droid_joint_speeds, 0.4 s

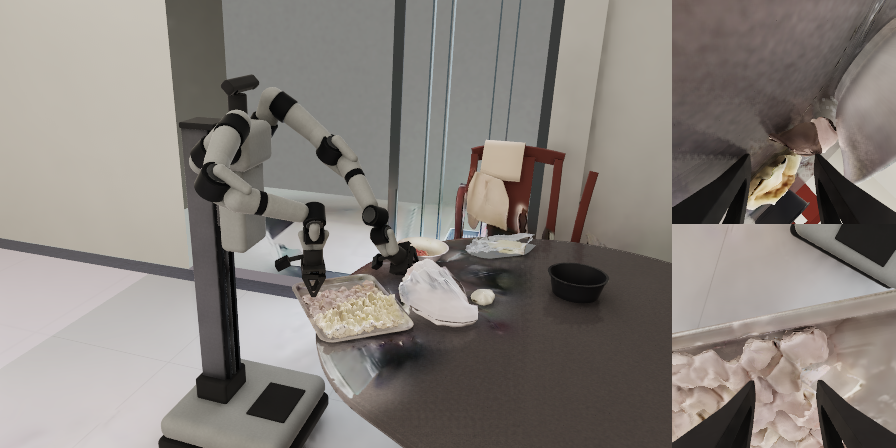R joints -42 63 -61 -114 -81 -64 -39, 313 -203 39, -1 -1 -100, -44 90 -1, 38. L joints -59 -8 -89 -39 -73 -26 -71, 556 80 25, 48 60 -64, -9 76 65, 40. Camera 906 -1659 820, -32 88 -34, 94 34 0

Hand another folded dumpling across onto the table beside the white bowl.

[0.00, 0.00, 0.00, 0.00, 0.00, 0.00, 0.00, 0.56, -0.09, 0.04, -0.15, -0.17, 0.00, -0.19, 0.00, 0.54]
